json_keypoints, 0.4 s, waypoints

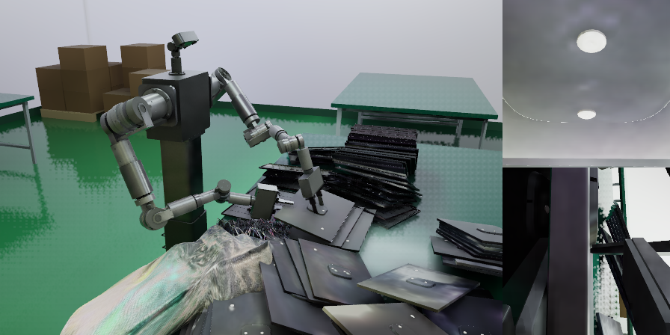R 513 -7 104, 88 43 -19, 23 -5 97, 22. L 625 44 96, 31 -1 -95, 11 99 3, 71. Camera 944 -1677 905, -32 88 -34, 94 34 0
{"right": {"points": [407.1, -59.2, 126.8, 507.7, -6.1, 83.3, 517.7, -8.1, 124.3]}, "left": {"points": [588.3, 44.3, 210.5, 630.6, 88.9, 97.8, 620.3, -1.6, 94.9]}}

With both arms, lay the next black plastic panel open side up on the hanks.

{"right": {"points": [411.1, -66.9, 136.8, 507.8, -6.2, 97.5, 515.7, -8.0, 123.1]}, "left": {"points": [588.1, 42.6, 216.5, 628.9, 79.7, 103.4, 619.8, 4.4, 100.8]}}
